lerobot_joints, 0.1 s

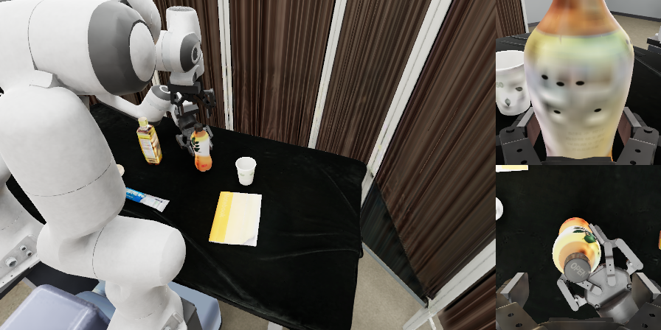R joints 15 2 3 -122 2 127 134, 528 -71 263, 4 5 -100, -31 95 3, 85. L joints 23 68 -46 -83 -23 102 80, 539 -67 97, -56 -78 -28, -81 59 0, 63. Camera -143 -579 792, 66 31 -68, 42 -91 0
{"right_j1.pos": 15.0, "right_j2.pos": 1.5, "right_j3.pos": 3.1, "right_j4.pos": -122.3, "right_j5.pos": 2.2, "right_j6.pos": 126.8, "right_j7.pos": 134.1, "right_grip.pos": 100, "left_j1.pos": 23.1, "left_j2.pos": 67.9, "left_j3.pos": -45.6, "left_j4.pos": -83.2, "left_j5.pos": -22.9, "left_j6.pos": 102.1, "left_j7.pos": 80.1, "left_grip.pos": 75}

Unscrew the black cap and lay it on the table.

{"right_j1.pos": 15.4, "right_j2.pos": 8.5, "right_j3.pos": 3.5, "right_j4.pos": -118.8, "right_j5.pos": -0.6, "right_j6.pos": 127.0, "right_j7.pos": 130.2, "right_grip.pos": 70, "left_j1.pos": 23.1, "left_j2.pos": 67.6, "left_j3.pos": -45.3, "left_j4.pos": -83.5, "left_j5.pos": -22.5, "left_j6.pos": 102.5, "left_j7.pos": 80.2, "left_grip.pos": 28}
